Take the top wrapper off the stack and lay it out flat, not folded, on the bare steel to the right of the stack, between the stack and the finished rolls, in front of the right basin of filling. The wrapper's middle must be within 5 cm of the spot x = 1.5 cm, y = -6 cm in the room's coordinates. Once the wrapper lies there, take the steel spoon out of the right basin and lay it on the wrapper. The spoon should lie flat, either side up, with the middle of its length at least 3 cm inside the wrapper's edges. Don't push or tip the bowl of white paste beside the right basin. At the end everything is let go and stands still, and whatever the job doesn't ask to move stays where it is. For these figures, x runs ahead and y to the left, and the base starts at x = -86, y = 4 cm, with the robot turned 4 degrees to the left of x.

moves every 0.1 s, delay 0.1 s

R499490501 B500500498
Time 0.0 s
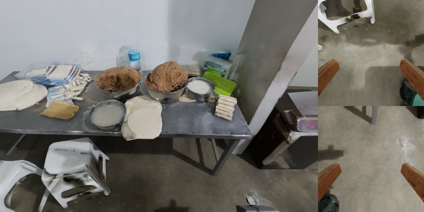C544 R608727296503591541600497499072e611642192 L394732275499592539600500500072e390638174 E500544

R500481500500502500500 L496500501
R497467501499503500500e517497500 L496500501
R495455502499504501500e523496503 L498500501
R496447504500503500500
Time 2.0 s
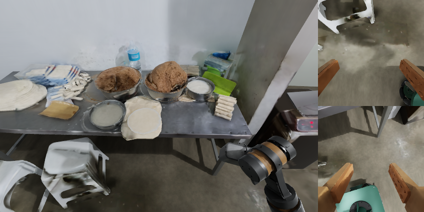C545 R571642315510593534595500470042e585635246 L394733275500592539600500500072e390638174 E500544

R502502499
R501502498
R501501499
hold
B505499505
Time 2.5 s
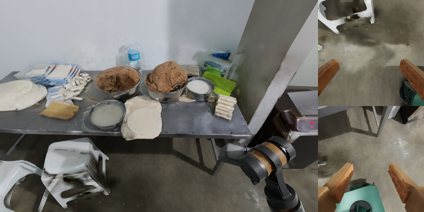C545 R571642314510593534595500470042e585635247 L394733275500592539600500500072e390638174 E500544

B510499510
B514498514
B518498516
B519498517
B519498518
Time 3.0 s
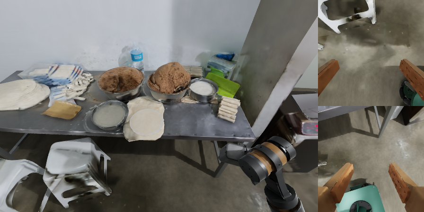C544 R571640317510593534596500470042e585633249 L394730276499592539600500501072e391636175 E500544

B519498518
B519497518
B519497518
B519497518
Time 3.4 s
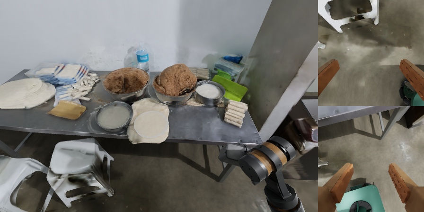C544 R572638317510593534596500471042e587631249 L396729276499592539600500502072e393634175 E500544

B519498518
B519498518
B519498518
B519498518
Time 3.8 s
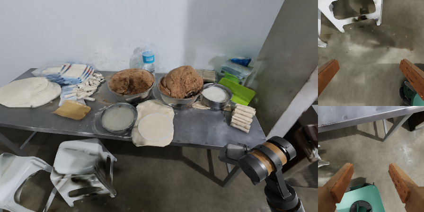C545 R572641316510593534596500471042e587633247 L396731274499592539600500502072e393636173 E500544

B519497518
B519497518
B519497518
B519498518
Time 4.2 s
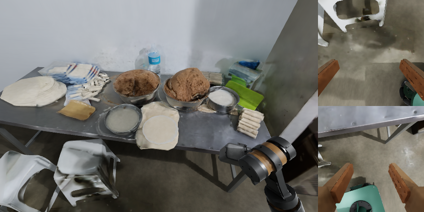C545 R574642314510593534595500470042e588634246 L397732274499592539600500501072e393637173 E500544

B519498518
B519498518
B519498519
B519498519
